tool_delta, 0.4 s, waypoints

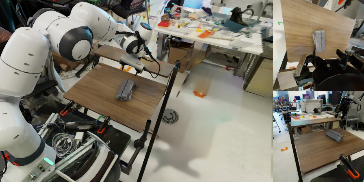R -52 752 909, -28 96 11, -90 -30 32, 89. Camera 946, -1 71 70, 100 1 0

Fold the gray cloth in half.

R501494505502500501500
